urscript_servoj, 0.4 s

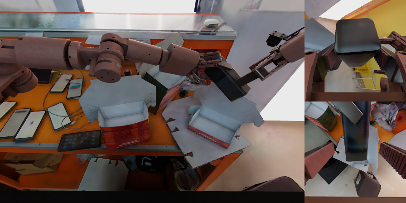R joints 5 40 60 -109 103 115 35, 393 -259 330, 34 33 -88, 70 -71 0, 80. L joints -13 89 1 -75 -83 14 -90, 438 -209 312, 12 -94 -32, -33 -34 88, 56. Torso joints 81. Base. Head 0 46. Camera 58 0 576, 69 1 -72, 0 -100 0
servoj([0.0808, 0.6966, 1.0434, -1.9096, 1.7927, 2.0095, 0.6152]) # right
rq_move(5) # right
servoj([-0.2227, 1.5454, 0.0097, -1.3146, -1.4423, 0.2382, -1.5664]) # left
rq_move(80) # left
set_torso([0.081])
set_base([0.000, 0.000, 0.0000])
set_head([0.0003, 0.7986])

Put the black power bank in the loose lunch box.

servoj([0.0528, 0.7020, 1.0339, -1.9250, 1.7679, 1.9854, 0.6129]) # right
rq_move(0) # right
rq_move(206) # left
set_base([0.000, 0.000, -0.0003])
set_head([-0.0004, 0.7967])
